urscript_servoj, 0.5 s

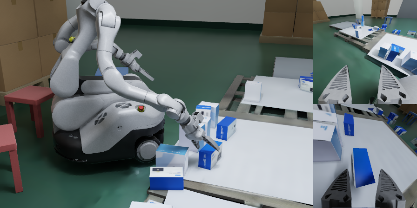R joints -63 -22 23 -78 -25 -8 48, 458 -474 103, 60 14 -79, 51 -82 25, 119. L joints 109 0 -9 -155 -4 45 -5, 337 276 306, 77 2 -63, 1 -100 -2, 119. Base. Camera -251 -1965 948, 26 90 -34, 96 -27 0
servoj([-1.0968, -0.3880, 0.4053, -1.3546, -0.4340, -0.1465, 0.8416]) # right
rq_move(3) # right
servoj([1.8983, 0.0042, -0.1616, -2.7034, -0.0700, 0.7927, -0.0827]) # left
rq_move(3) # left
set_base([0.000, 0.000, 0.0000])

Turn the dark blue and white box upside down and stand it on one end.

servoj([-1.0419, -0.3879, 0.3823, -1.2326, -0.4384, -0.0790, 0.7937]) # right
rq_move(1) # right
set_base([0.000, 0.000, -0.0003])
